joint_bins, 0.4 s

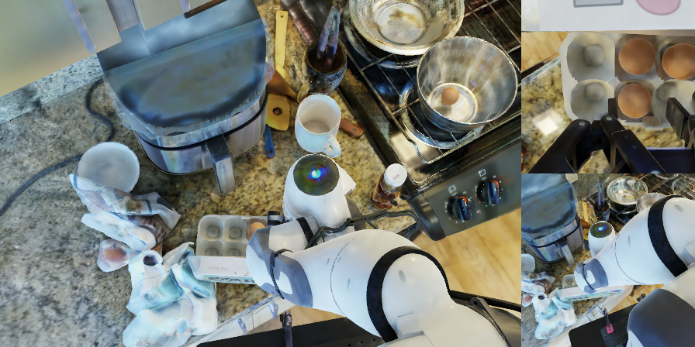R joints 2 -5 3 -163 0 157 19, 360 39 44, 0 0 -100, 24 97 0, 50. Camera 78 173 1284, 32 -6 -95, -18 -98 0

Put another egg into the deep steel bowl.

128 136 128 128 126 136 130 146
